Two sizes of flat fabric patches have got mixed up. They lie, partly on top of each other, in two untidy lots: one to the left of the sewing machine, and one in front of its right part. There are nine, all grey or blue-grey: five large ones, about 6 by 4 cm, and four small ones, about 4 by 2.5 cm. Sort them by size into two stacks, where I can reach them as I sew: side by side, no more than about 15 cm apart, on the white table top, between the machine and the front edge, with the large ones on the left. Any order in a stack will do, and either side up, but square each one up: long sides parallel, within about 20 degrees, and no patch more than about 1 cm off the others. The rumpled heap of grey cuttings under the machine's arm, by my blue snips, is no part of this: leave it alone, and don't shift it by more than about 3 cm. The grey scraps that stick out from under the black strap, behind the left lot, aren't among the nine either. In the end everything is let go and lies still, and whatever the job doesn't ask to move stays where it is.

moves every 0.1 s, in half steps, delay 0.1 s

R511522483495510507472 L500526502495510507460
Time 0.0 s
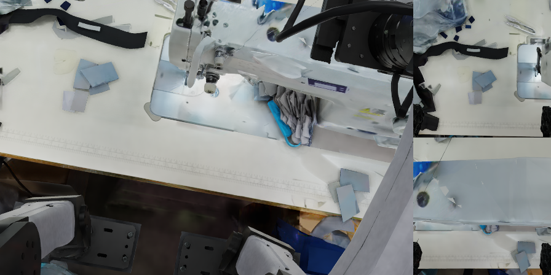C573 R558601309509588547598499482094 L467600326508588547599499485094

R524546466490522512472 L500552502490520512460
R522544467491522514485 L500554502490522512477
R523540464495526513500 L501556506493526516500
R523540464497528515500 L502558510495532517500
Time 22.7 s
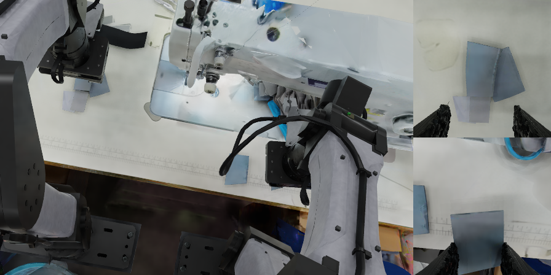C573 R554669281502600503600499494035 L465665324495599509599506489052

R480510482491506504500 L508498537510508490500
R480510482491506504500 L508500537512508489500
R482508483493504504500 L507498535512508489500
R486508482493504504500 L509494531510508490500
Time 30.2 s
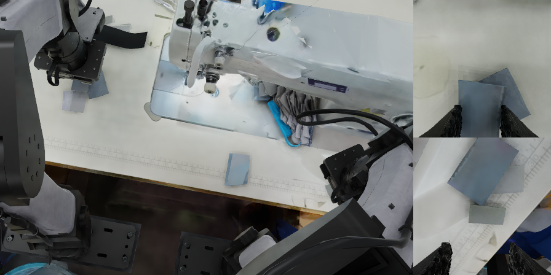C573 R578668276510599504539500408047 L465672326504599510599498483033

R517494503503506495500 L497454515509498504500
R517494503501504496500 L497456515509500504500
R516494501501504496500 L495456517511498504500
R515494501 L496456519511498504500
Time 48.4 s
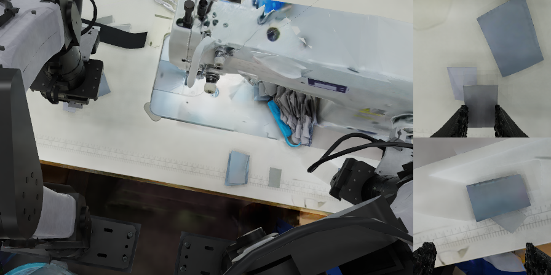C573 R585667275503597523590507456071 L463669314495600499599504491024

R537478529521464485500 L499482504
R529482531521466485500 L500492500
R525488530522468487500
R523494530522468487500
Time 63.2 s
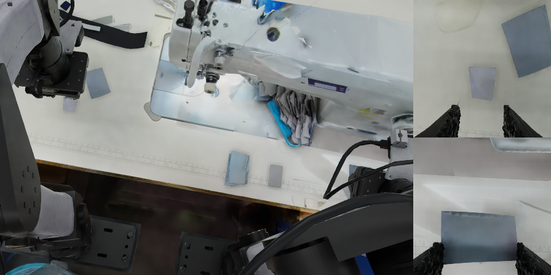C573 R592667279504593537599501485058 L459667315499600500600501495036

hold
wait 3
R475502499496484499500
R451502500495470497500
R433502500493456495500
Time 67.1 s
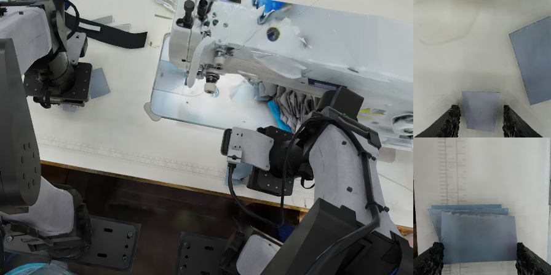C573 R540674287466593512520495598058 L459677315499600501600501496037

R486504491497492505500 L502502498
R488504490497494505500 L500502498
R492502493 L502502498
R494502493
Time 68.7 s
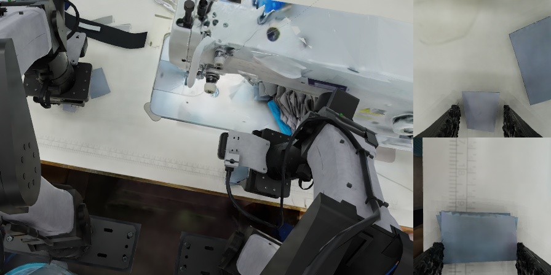C573 R538675286464593510517496599058 L459677315499600501600501496037

R500498500502502500514 L502502498500500500495
R500498500502500500512 L502502498500500500495
R502480500500504498506 L500502498500500500495
R504460501500508498500 L499502496498500500495
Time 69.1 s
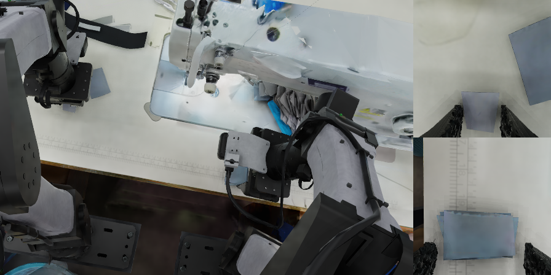C573 R538675285464593509517497599070 L459677316499600501600501496032

R530444498495520495500 L501502496498500500495
R559436500492532491500 L499502496498500500495
R560450495490532490500 L499502496498500500495
R569468486485534489500 L499502496498500500495
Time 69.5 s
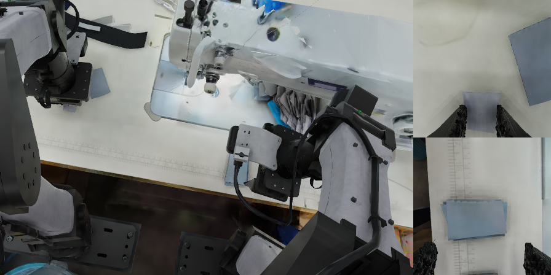C573 R542668286465593512525497597070 L459677316499600501600501496025

R577480480483536487500 L499502496498500500495
R578486482485534487500 L499502496498500500495
R585490484485534487500 L499502496498500500495
R590494481485536487500 L499502496498500500508
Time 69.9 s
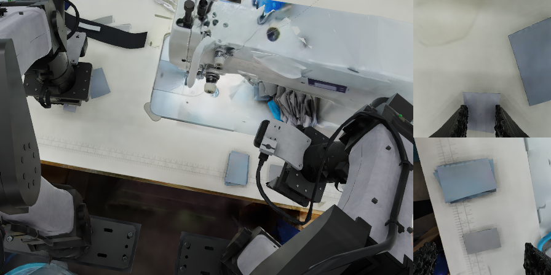C573 R551665283469594512541501591070 L459677316499600501600501496024

R585494484487534486500 L499502496
R589494485487536484500 L499502496
R593494485487536484500 L499502496
R589494487488534484500 L499502496
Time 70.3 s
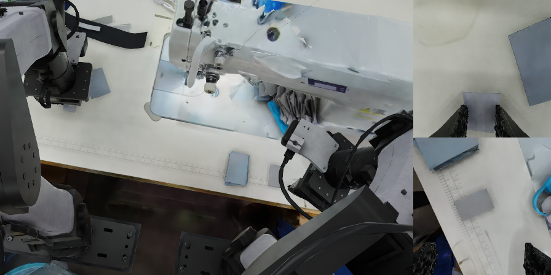C573 R562665281474596513557505582070 L459677316499600501600501496024

R595494486488536484500 L499502496
R599494485490540484500 L499502496
R596496488490536484500 L499502496
R596498488490536482500 L499492496
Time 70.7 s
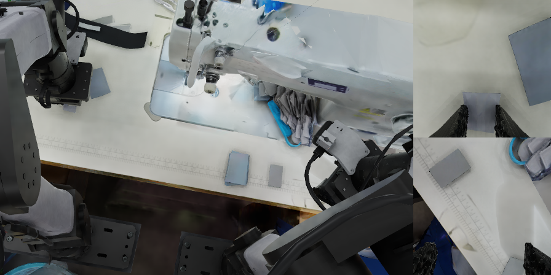C573 R574664279479597512571507571070 L459677316499600501600501496024

R594500490492534481500 L499484496
R596500490494536481500 L499478496
R584500493494530481500 L499476496
R565504497494522483500 L499464496
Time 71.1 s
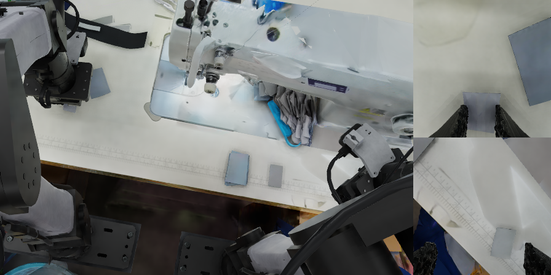C573 R583665277483598512581507559070 L459677316499600501600501496024

R553508499494518483500 L500454498
R547510498497516484500 L498448502
R545510499497516484500 L498444511
R540510498497514486500 L499444513506500501500
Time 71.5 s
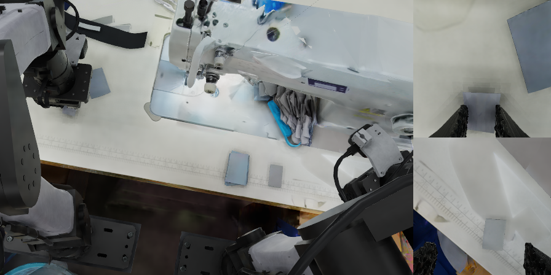C573 R586666277486598513584505553070 L459675314500600497600500496024

R538512496495512487500 L498446511506500501500
R536514495496512489500 L498448511506500501500
R533516493496512489500 L500448510506500501500
R529514494496512489500 L500452510508500500500
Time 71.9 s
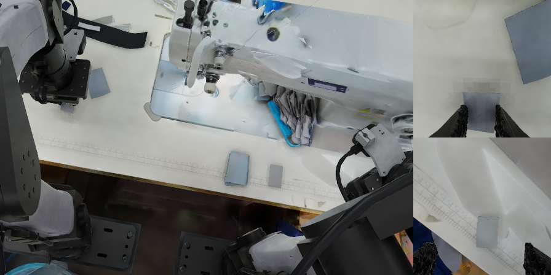C573 R588666277488598513586504550070 L459672314499600497600500496024

R527512494494510489500 L500458510508500500500
R525508495494508491500 L500462510508500500500
R525508495494508491500 L499464513508500500500
R525506495496506491500 L499466513508500500500
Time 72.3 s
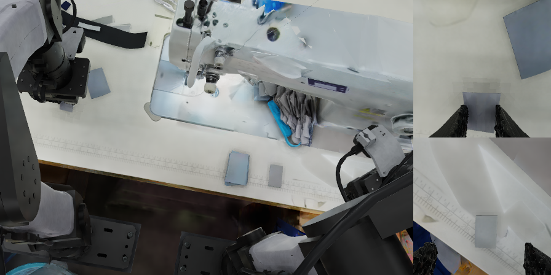C573 R589667277488598513587504549070 L459670314499600497600500496024

R525506495496506491500 L499466513508500500500
R522504495496504491500 L499470513508500500500
R516502497497504495500 L499482506
R510500498 L502494500
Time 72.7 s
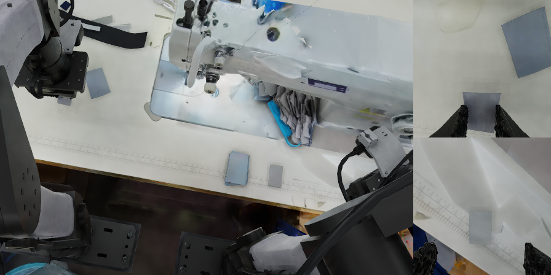C573 R591668276491599512588502547070 L459666315499600501600501496024

R506500499
hold
hold
hold
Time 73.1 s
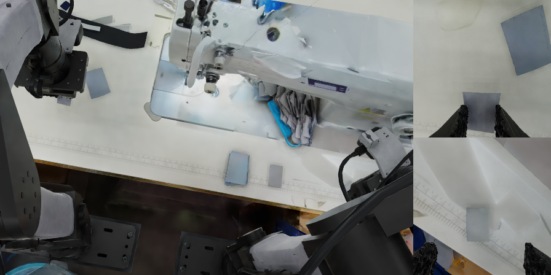C573 R592668276492599511589502546070 L459666315499600500600501496024

hold
hold
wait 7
R498500500500500500495 L521500481501500504500
R498500500500500500495 L543500460502502508500
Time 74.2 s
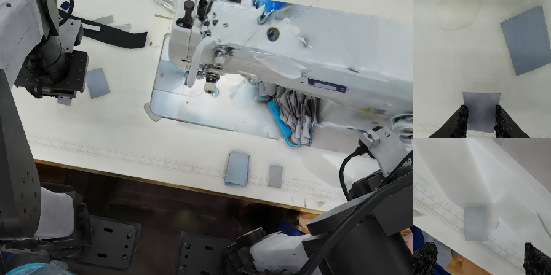C573 R592668276493599511589501546069 L459666315499600501600501496024

R498500500500500500495 L542502454500502508500
R498500500500500500495 L548508447498502511500
R498500500500500500495 L548512445499498513500
R498500500500500500495 L536516449496498511500
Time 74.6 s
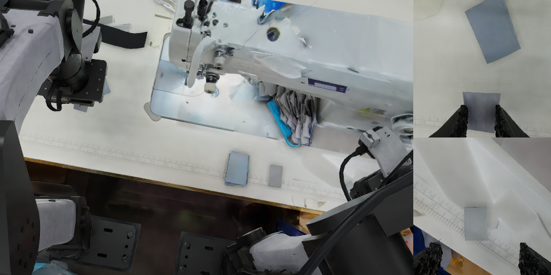C573 R592668276493599511589501546062 L468664311499600505600502493024

R498500500500500500495 L537512451501496512500
R498500500500500500495 L535512452504494511500
R498500500500500500495 L547514443509498512500
R498500500500500500495 L545512443512496510500
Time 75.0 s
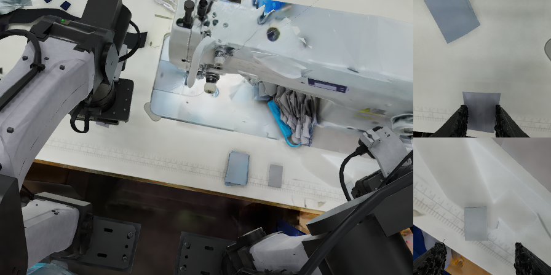C573 R592668276493599511589501546055 L478665304497600507599504490024

R498500500500500500495 L536512449516494509500
R498500500500500500495 L529512453518492506500
R498500500500500500495 L525512456522492506500
R498500498500500500495 L523512463523492503500
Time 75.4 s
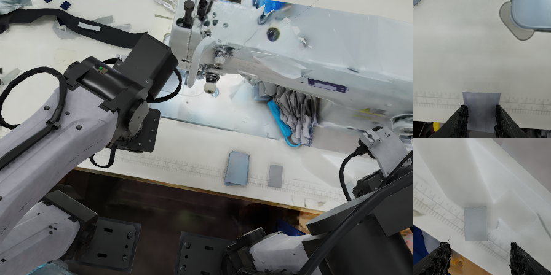C573 R592668276493599511589501546048 L488665295498599515599504486024

R498500498500500500495 L525512472525492503500
R498500498500500500495 L526510480525492501500
R498500500500500500495 L545506491525492501500
R498500498500500500495 L561502497524490499500
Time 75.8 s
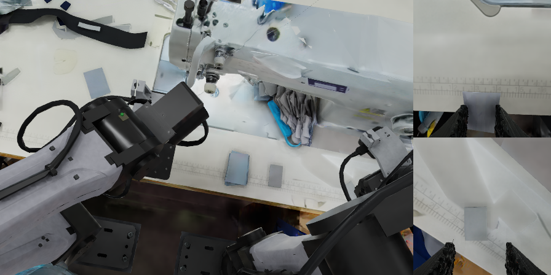C573 R592668276493599511589501546041 L495665288500597523599504484024

L572500503520488500500
L582494511516486499500
L581488518515486495500
R496518499500498500500 L585490515511488496500
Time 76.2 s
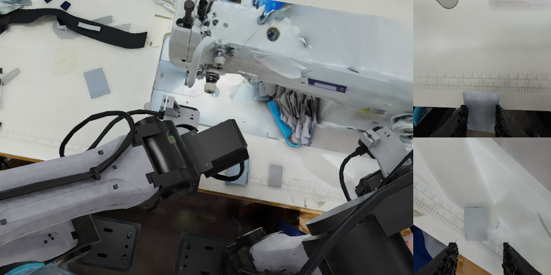C573 R592668276493599511589501546038 L506665284499596527599505484024

R493534497500496500500 L584496509506490499500
R493538497502494500500 L577500506504492501500
R502536502502494498500 L578504504498494500500
R509532504504494497500 L582508499492496500500
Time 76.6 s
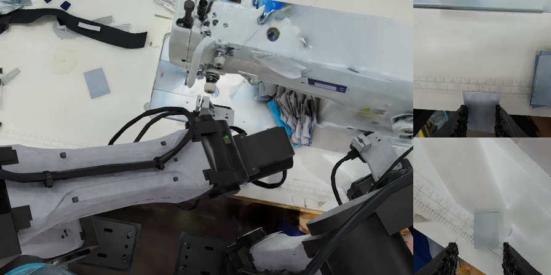C573 R590672275491599510589503546038 L519664284500596527599503487024

R509530506502494498500 L575512497490498500500
R507526505 L576520490484500501500
R505522505 L577524488480502502500
R505516503 L570526491480504504500
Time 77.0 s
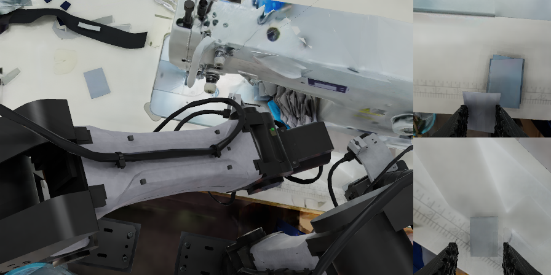C573 R590675275493599511589501546038 L532664284502598521599500489024

R502516502 L569526490479504506500
R500516502 L565526488479506508500
R500516500 L549524490484506510500
R500514500 L536530488484506512500
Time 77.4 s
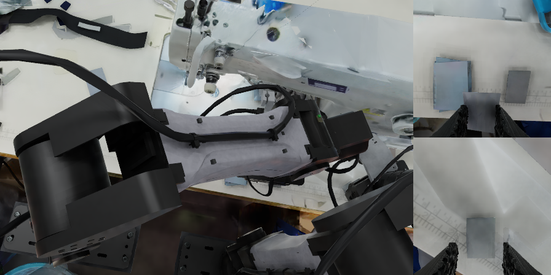C573 R591675275494599511589500546038 L546665284505599512599496488024

R500514500 L523534485485506515500
R500514502 L526538488487506515500
R498514500 L520538488489506515500
R498512500 L508534488491506514500
